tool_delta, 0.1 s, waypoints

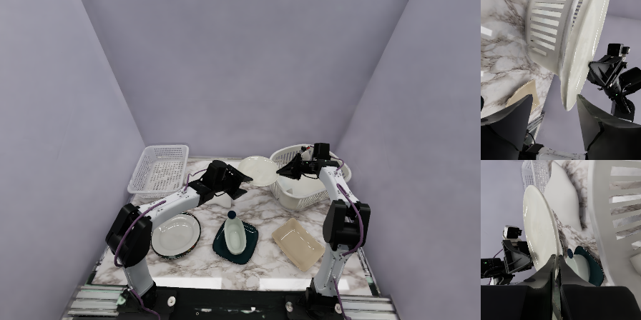R 194 662 590, -75 45 49, 49 87 -6, 4. L 39 674 523, 64 48 60, 35 -88 33, 64. Camera 902, 1 71 71, 100 -2 0

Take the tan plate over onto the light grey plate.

R500500500500499499496 L505512507496502498499
